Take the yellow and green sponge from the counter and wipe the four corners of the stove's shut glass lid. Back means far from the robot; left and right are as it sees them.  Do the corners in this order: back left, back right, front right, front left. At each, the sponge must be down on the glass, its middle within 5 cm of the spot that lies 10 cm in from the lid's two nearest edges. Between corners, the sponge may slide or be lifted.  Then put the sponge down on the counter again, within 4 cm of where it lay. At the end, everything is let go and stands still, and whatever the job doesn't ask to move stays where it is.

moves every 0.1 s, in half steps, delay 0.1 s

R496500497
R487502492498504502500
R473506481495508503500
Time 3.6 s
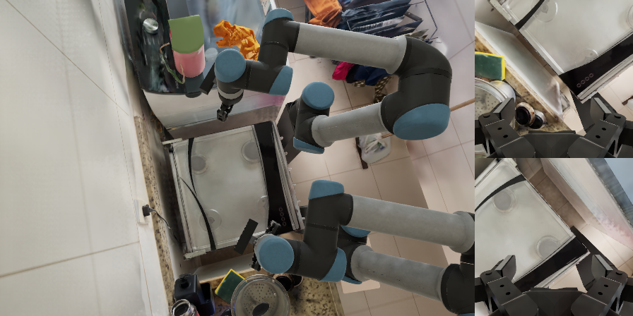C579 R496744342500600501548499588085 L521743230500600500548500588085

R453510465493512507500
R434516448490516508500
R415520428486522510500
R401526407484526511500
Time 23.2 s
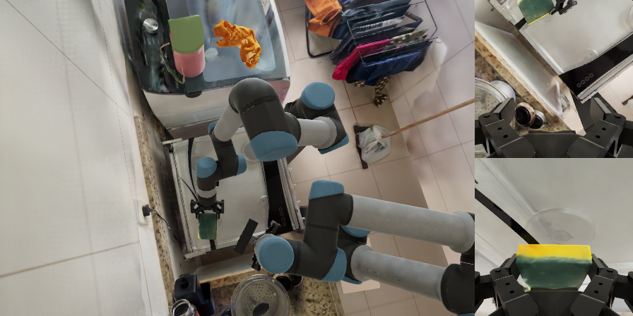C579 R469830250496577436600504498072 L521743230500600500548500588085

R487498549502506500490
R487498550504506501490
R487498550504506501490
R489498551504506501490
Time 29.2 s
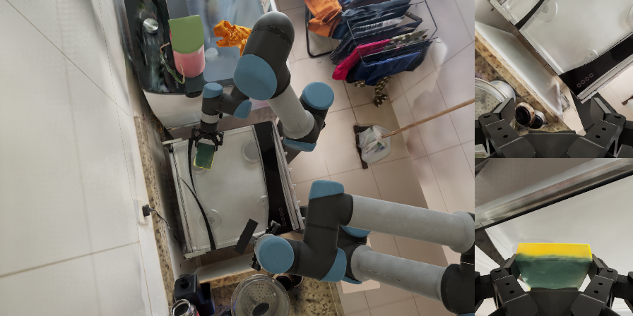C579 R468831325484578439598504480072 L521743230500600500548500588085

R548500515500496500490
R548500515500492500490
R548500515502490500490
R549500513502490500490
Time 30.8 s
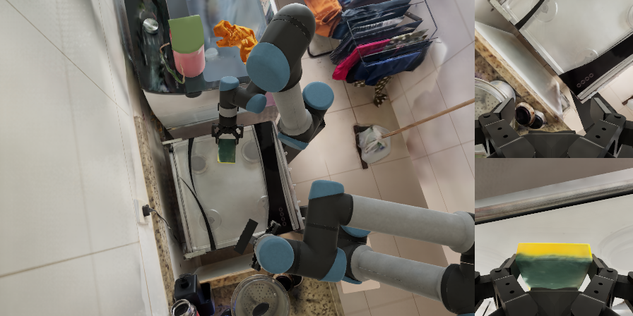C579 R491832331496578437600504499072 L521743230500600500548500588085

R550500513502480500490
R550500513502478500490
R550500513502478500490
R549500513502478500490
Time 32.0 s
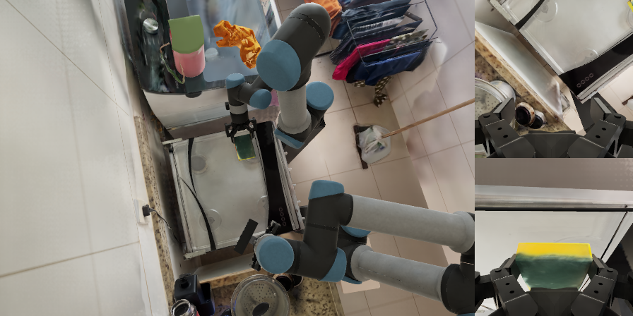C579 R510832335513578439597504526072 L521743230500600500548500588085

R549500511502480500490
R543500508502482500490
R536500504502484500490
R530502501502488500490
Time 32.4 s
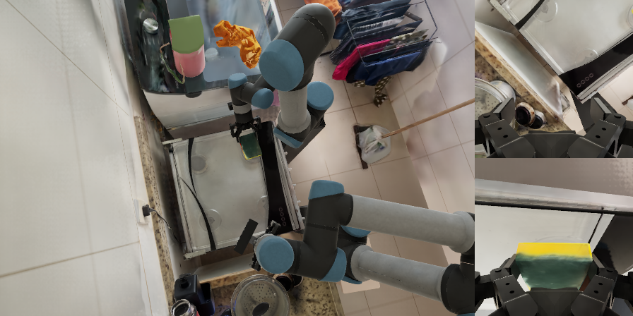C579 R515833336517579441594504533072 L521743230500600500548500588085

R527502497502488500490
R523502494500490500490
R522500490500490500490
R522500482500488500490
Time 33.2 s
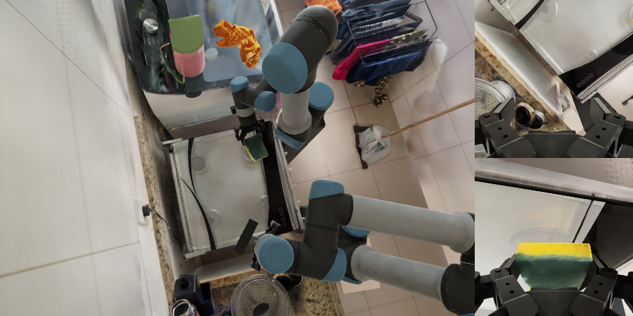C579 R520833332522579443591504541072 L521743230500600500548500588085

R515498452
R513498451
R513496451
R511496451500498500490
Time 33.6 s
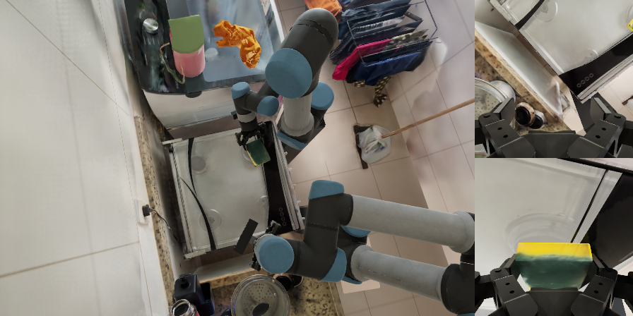C579 R522833327522579443591504541072 L521743230500600500548500588085

R511498451
R511500451
R511500451
R511500451
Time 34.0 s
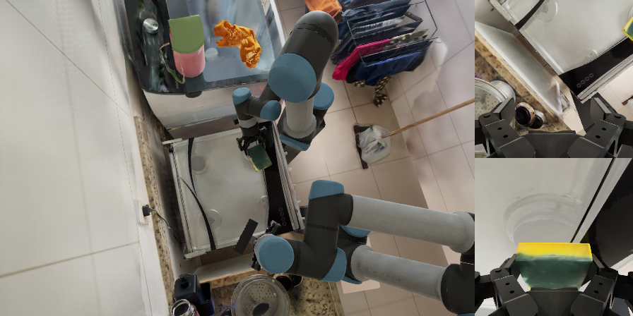C579 R523832321523579443591504542072 L521743230500600500548500588085

R511500449
R511500449
R511500449
R511500449
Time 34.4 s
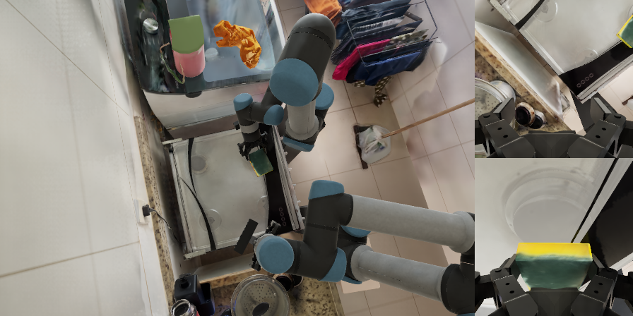C579 R524833315523579443591504542072 L521743230500600500548500588085

R511500451
R511500451
R513500451
R513500450
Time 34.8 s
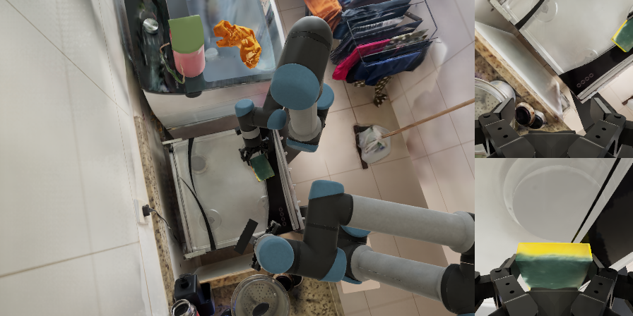C579 R525833309523579443591504542072 L521743230500600500548500588085

R513500450
R513500450
R513498450
R513498450
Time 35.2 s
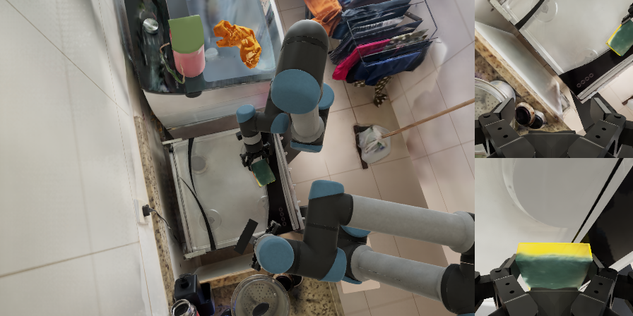C579 R526833303522579443591504542072 L521743230500600500548500588085

R515498452
R513498451
R513498451
R513500451
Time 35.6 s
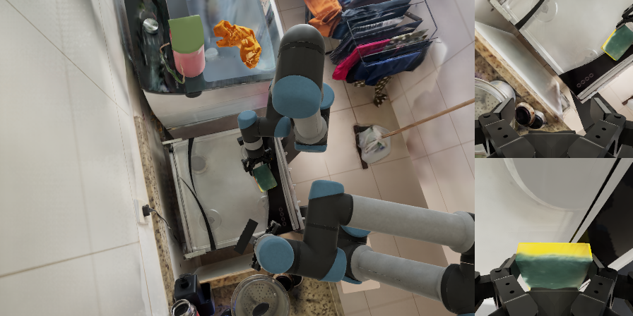C579 R528832297523579443591504542072 L521743230500600500548500588085

R511500449
R511500449
R509500449
R509500449
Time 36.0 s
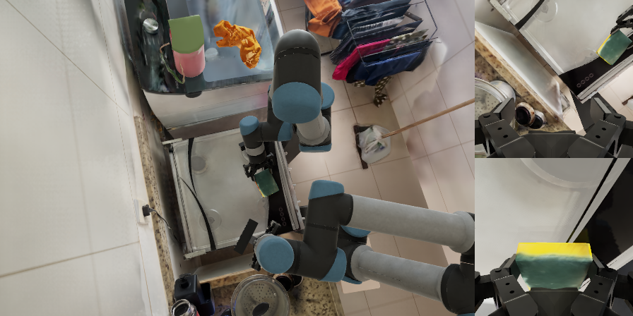C579 R530832292523579443591504542072 L521743230500600500548500588085

R509500449
R509500449
R511500451500502500490
R511498451
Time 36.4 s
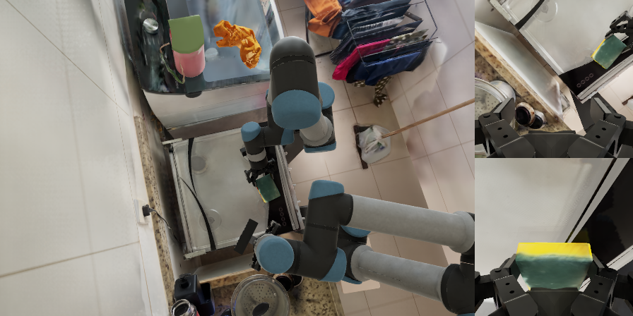C579 R531833285523579443591504542072 L521743230500600500548500588085

R511498451
R511498449500504500490
R511500449
R511500449
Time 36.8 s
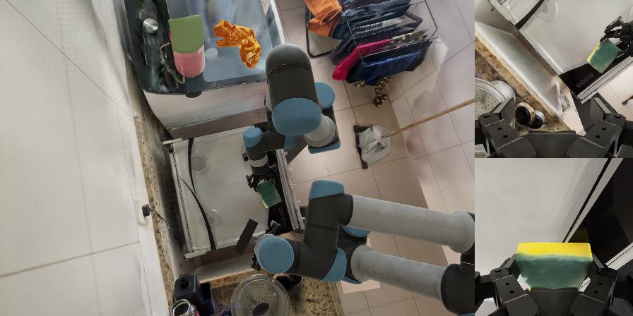C579 R533832280522579443591504540072 L521743230500600500548500588085

R511500449500504502490
R511500449
R511500449
R511498449
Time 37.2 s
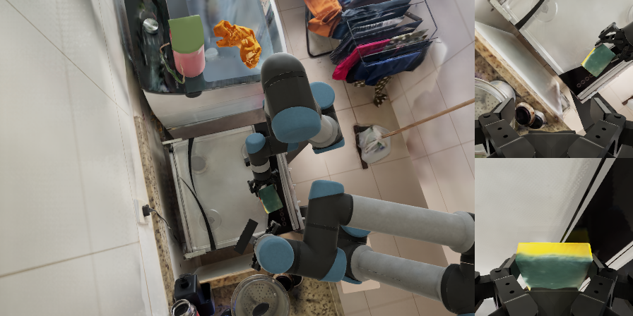C579 R534832275521579442592504539072 L521743230500600500548500588085

R511498449500502500490
R511498449
R511500449500504500490
R511500449
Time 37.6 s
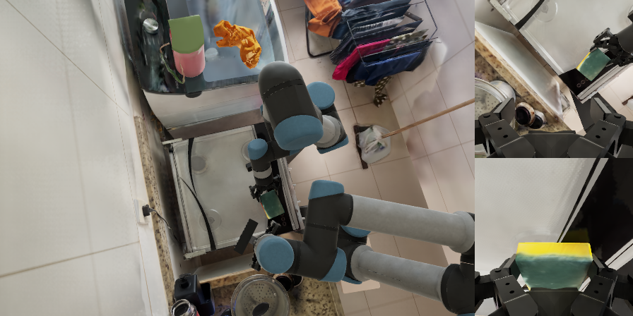C579 R535832269520579442592504538072 L521743230500600500548500588085

R511500449
R508500457
R507500463
R503484470
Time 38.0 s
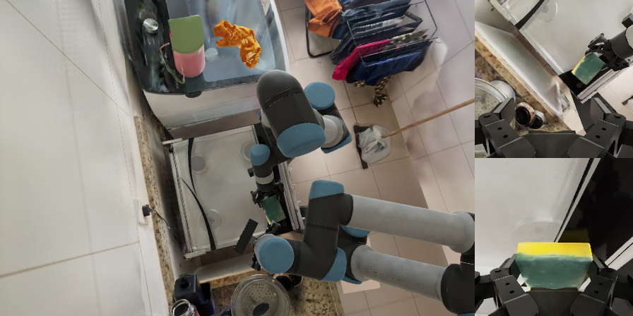C579 R537832263520579442593504537072 L521743230500600500548500588085

R501468474
R489422470
R478382466
R459352456
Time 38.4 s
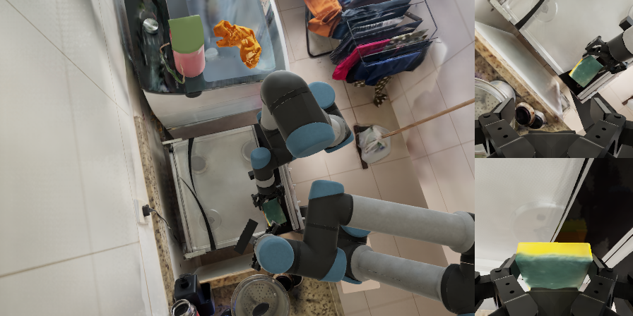C579 R536827260520579442593503537072 L521743230500600500548500588085

R444334449
R455368457
R467406468
R481444480
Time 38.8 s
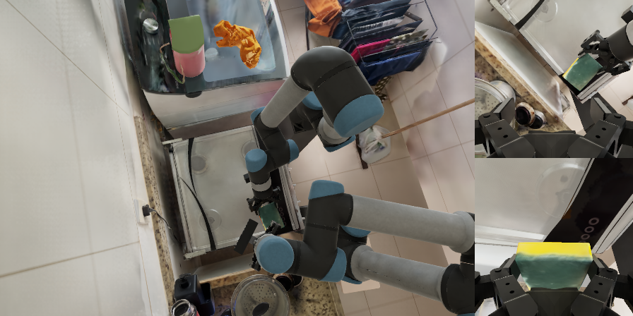C579 R531811255520579442593503537072 L521743230500600500548500588085

R490470488
R500500500
R500500500
hold
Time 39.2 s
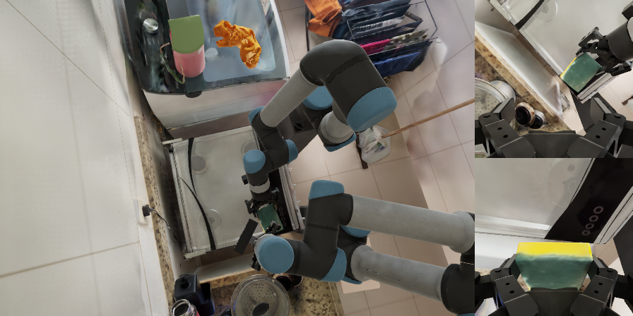C579 R530808254520579442593504537072 L521743230500600500548500588085

hold
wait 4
R493498495502502498490
R471496479504504499490
R441494453510508500490
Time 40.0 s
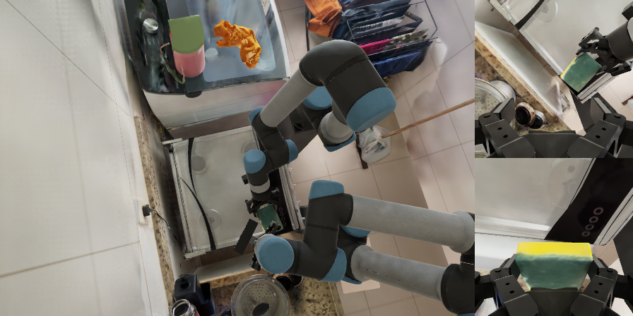C579 R529808254520579442593504537072 L521743230500600500548500588085

R409492421514512499490
R378488387520516500490
R359484355524522500490
R350478327524526502490
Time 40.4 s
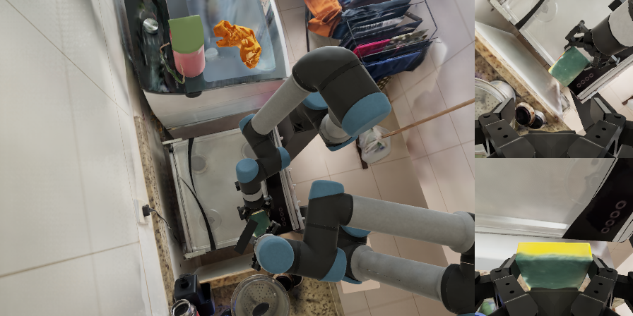C579 R518807244517583447595501532072 L521743230500600500548500588085

R352474305524530504490
R365470291521532506490
R383468290519532507490
R405468302515530507490
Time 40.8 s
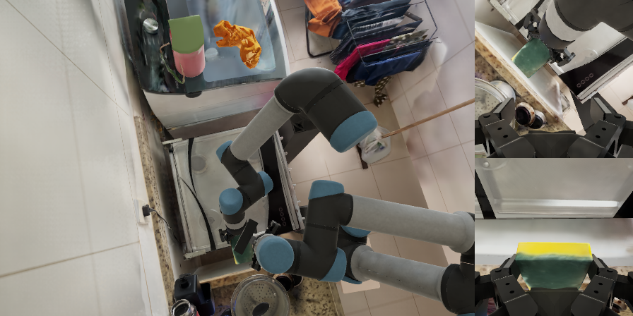C579 R498803218508589454598501518072 L521743230500600500548500588085

R431472329511526506490
R454478370507520505490
R473486414506514503490
R487494449504508503490
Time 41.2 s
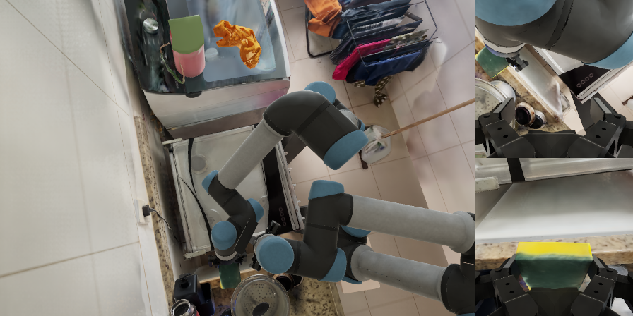C579 R491800203502590457599503510072 L521743230500600500548500588085

R495498473
R499502486
R501502492
R501502496
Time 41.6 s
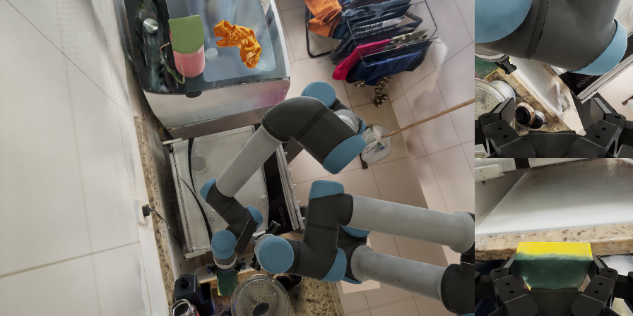C579 R490800200500591458600504508072 L521743230500600500548500588085

hold
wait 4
R501506492
R505512483
R507518473
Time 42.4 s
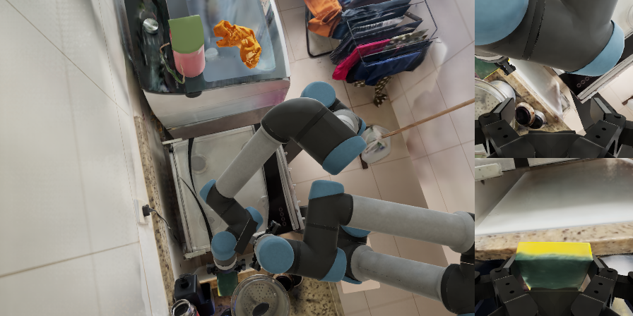C579 R491801199500591458600503508072 L521743230500600500548500588085

R508524467
R506526467
R506530467
R506532469
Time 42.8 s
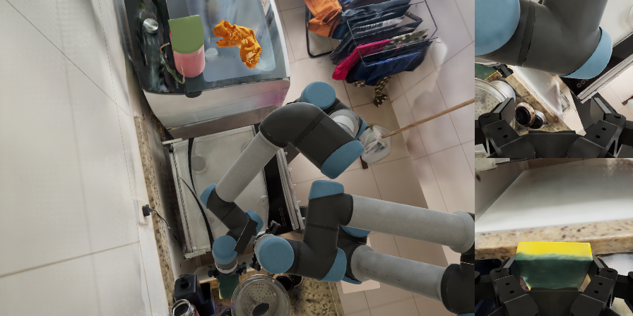C579 R492804195501591458600503508072 L521743230500600500548500588085

R505536470
R504532476
R503530482
R500524488
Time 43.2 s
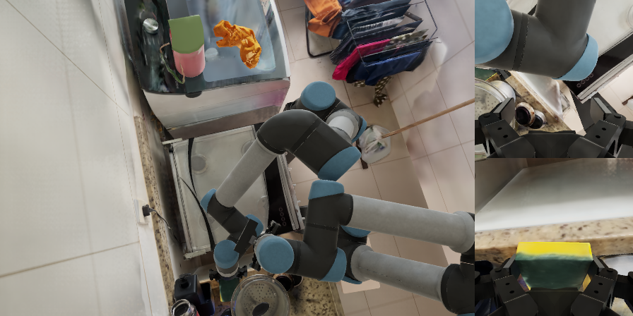C579 R493808192501591458600503508072 L521743230500600500548500588085

R499518492
R499512494
R499506496
R498504498498500502514
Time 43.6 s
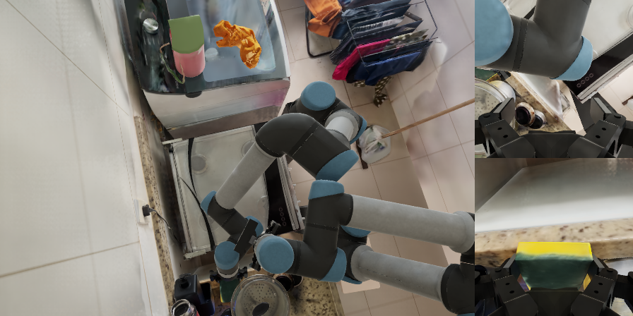C579 R493810191501591458600503508072 L521743230500600500548500588085

R498502498500500502513
R500500500500500502513
R500500500500500500513
R502500500500500500509
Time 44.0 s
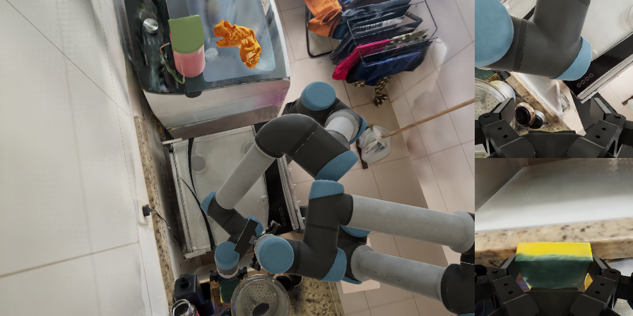C579 R492810191500591458600504508085 L521743230500600500548500588085

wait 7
R499490508
R497482516
R497456542
R492432566
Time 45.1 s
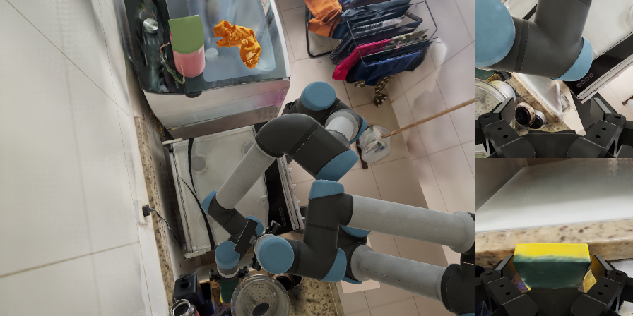C579 R493809192500591458600503508085 L521743230500600500548500588085

R490406592
R487386607
R486388603
R488396591
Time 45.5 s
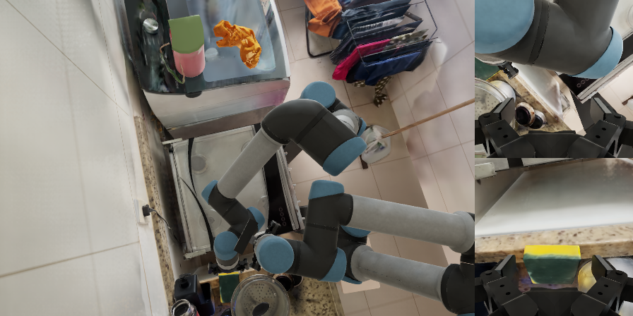C579 R492799202500591458600503508085 L521743230500600500548500588085

R490424565
R492448543
R493470525
R494482513
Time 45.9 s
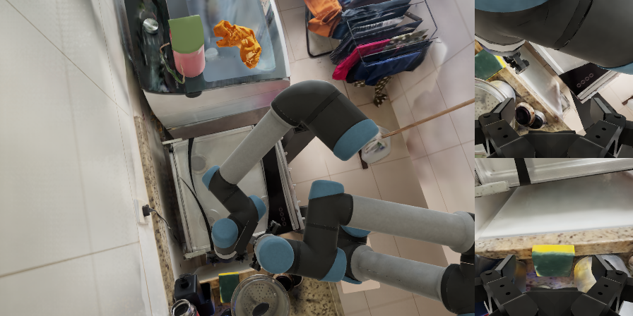C579 R492791209500591458600503508085 L521743230500600500548500588085

R495488507
R495492505
R495494503
R496496501
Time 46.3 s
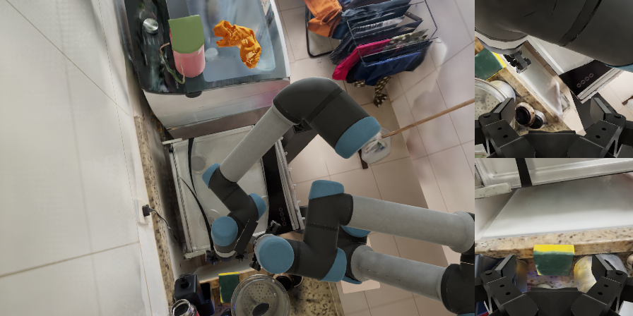C579 R491789210500591458600504508085 L521743230500600500548500588085

hold
hold
hold
hold
